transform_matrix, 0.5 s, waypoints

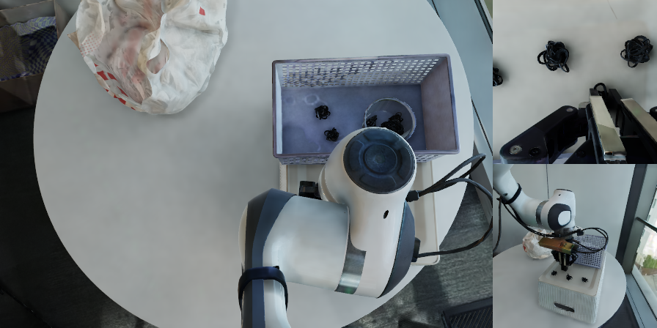R 530 -114 172, 0 0 -100, 13 99 0, 16. Camera 447 -10 933, 19 6 -98, -2 -100 -7
matrix: -0.991 0.133 -0.003 0.530 0.133 0.991 -0.004 -0.114 0.003 -0.004 -1.000 0.172; gripper: 0.016

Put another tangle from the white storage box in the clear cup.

matrix: -0.991 0.134 -0.006 0.552 0.134 0.991 -0.004 -0.154 0.005 -0.004 -1.000 0.312; gripper: 0.000
